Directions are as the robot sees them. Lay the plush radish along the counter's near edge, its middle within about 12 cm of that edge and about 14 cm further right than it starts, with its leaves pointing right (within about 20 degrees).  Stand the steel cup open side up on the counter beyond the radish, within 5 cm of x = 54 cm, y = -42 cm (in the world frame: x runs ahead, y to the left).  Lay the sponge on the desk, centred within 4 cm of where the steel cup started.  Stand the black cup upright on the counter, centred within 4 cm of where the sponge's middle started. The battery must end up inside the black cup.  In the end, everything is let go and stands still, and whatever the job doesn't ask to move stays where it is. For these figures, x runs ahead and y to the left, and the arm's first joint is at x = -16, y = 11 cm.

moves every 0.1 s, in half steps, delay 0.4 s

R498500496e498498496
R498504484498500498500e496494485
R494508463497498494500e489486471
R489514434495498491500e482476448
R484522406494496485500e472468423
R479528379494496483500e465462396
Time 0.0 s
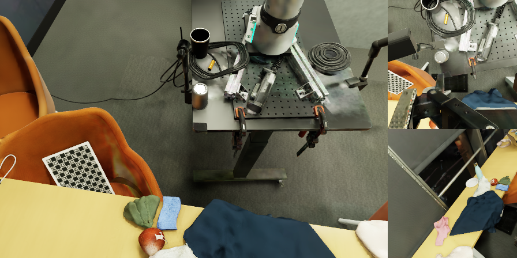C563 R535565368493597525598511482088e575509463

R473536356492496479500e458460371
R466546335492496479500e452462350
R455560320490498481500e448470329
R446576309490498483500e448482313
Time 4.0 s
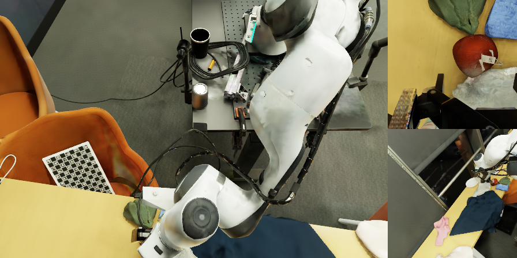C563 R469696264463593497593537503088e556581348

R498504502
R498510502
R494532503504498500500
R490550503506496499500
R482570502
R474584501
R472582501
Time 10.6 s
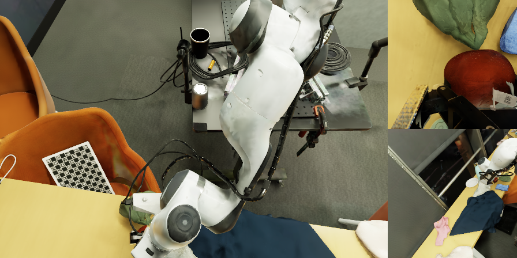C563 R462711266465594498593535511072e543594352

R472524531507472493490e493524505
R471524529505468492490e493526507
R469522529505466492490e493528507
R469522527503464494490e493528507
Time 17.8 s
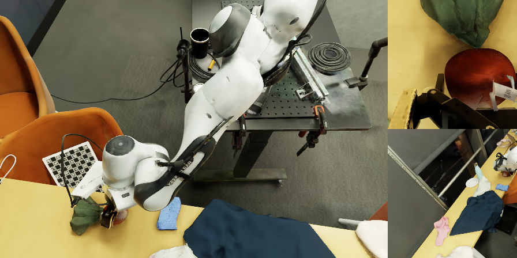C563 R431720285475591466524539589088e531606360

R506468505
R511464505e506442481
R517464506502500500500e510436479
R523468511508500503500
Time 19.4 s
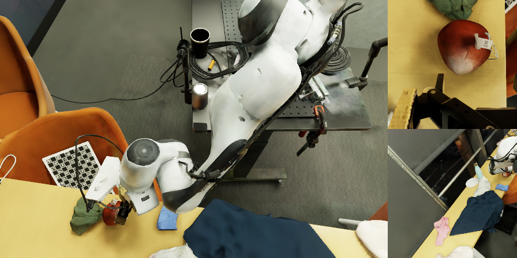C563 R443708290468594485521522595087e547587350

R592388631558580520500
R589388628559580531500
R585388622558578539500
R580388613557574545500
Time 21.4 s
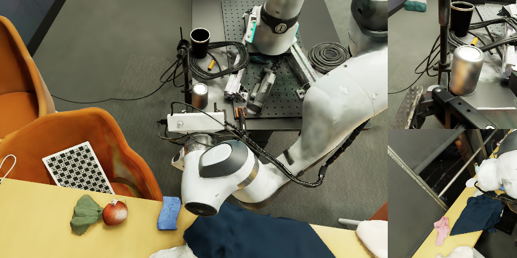C563 R504660357503532595600492500080e588581349

R492488483499504510500
R493492491499502506500
R496494498
hold
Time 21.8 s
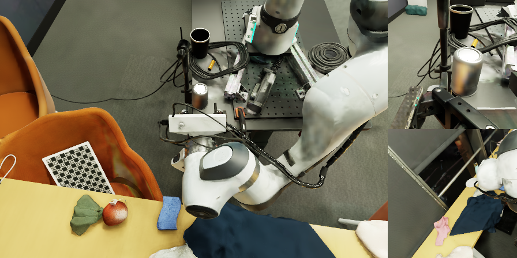C563 R504658356502531595600495499080e588581349

hold
R504502502
R504502502
R504502502
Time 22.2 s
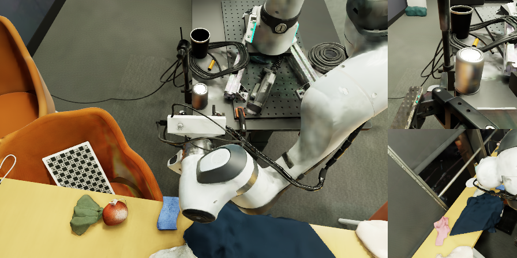C563 R503657354503531595600500497080e586581349

R504502502
R504502502
R502502502
R502502504
R500502504
R499502506
R500502504
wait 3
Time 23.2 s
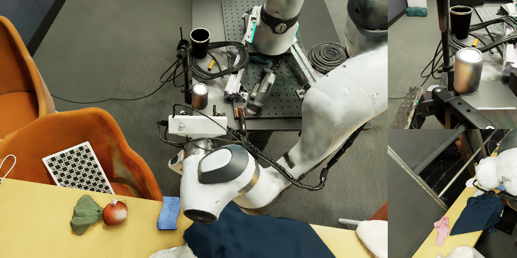C563 R503657354502531595600500498080e586581349

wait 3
R497504506
R497508512
R496516534500502500500
R496526552502504500500e502496500
R498536570e512494503
R501540581
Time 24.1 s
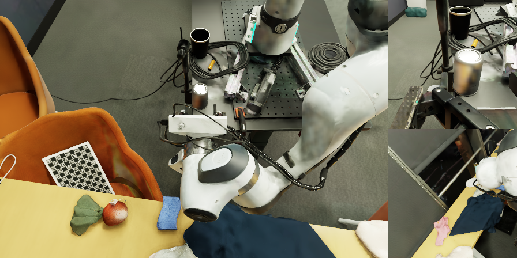C563 R503657354503531595600500497080e586581349

R502536577
R505530567
R507522549
R506518535494500501500
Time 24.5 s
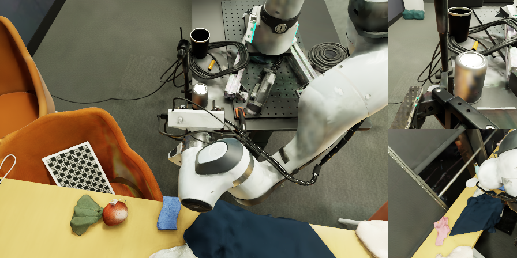C563 R503659360504529596600499496080e587581349

R506514521492500499500e506478503
R503512510492500499500e500476500
R504510502492502499500
R504506498492502499500
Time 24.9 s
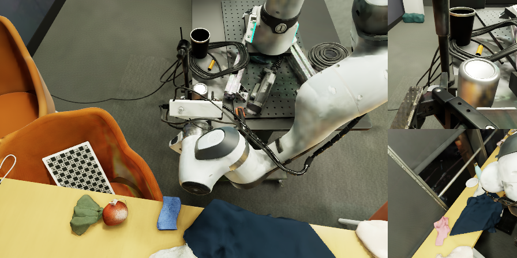C563 R503664372504527596600500496080e590582350

R505504494492502499500
R505504494492502499500
R505504494492502499460
R505502494494502499460
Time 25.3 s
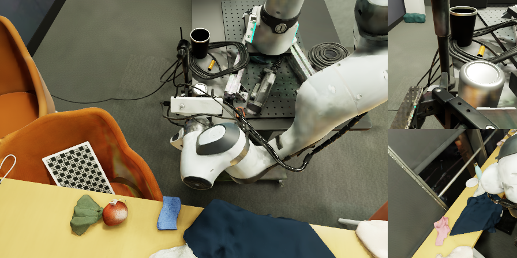C563 R503665375504527596600500496080e591582350

R502502496496504500460
R502502498498502502460
R500504500498502502460
R498504500500502502460
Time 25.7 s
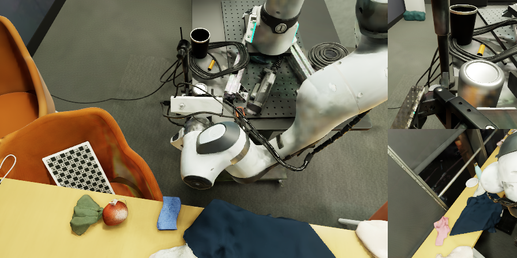C563 R503665375503528596600499497072e591581350

R498504500500500502460
R498504500500500502460
R498504500
R498504500
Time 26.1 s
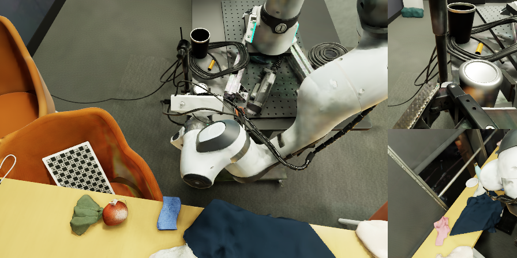C563 R504665374504530595600499496054e591579350

R498504500
R498504500
R498498500
R498494500
R498480500
R498468500
R498458500
R498448500
R498450500
R500454502
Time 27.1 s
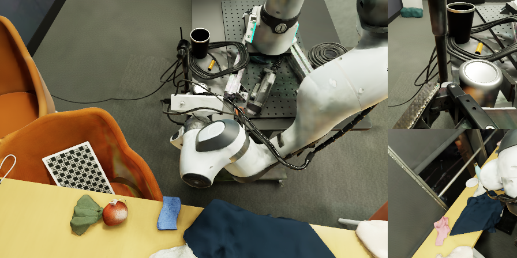C563 R504665374505531595600500495054e591578350

R502462502
R502466504506498499490
R500468504506496499490
R500470504506496501490
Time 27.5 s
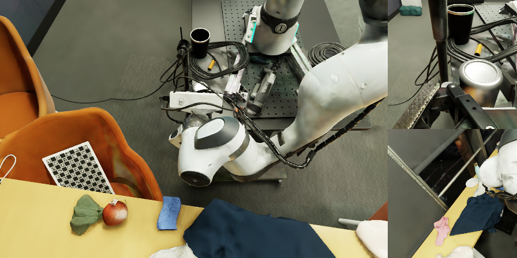C563 R504663374506532595600500494054e590576350

R502472502
R504478502
R504486502
R502494502
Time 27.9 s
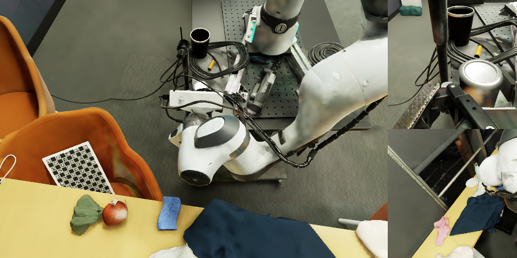C563 R504661374505532595600500495054e591575350

hold
hold
R496502500
R496502500
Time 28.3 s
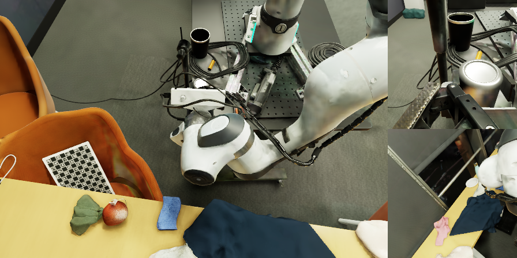C563 R504658374504531595600501496054e593574351

R496502500
R496502500
R496502500
R496502500
R496502498
R498502498
R498502496
R498502496
R498502498
hold
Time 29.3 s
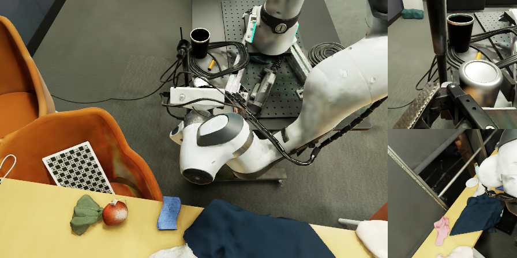C563 R504658375504530595600500495054e593574351

hold
hold
hold
hold
hold
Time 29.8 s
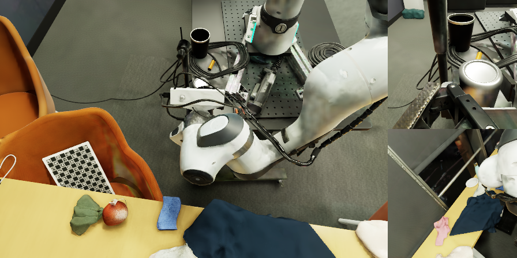C563 R504658374504530595600500496054e593575351

hold
R502502498496502502490
R504502496491504505490
R507502495483510512490
R511504493472514517490
R517506490459522526490
R521508490450524531490
R530508487444528536490
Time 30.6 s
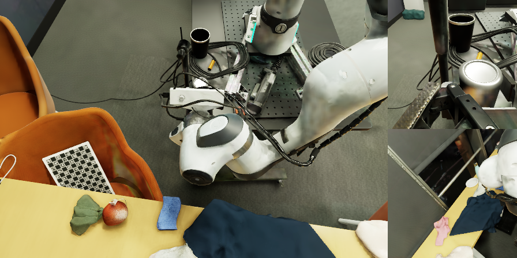C563 R503658374504531595600501495054e593575351

R534510486439532540490
R538512484433536539490
R538514484431538539490
R538516486434536537490e570414560
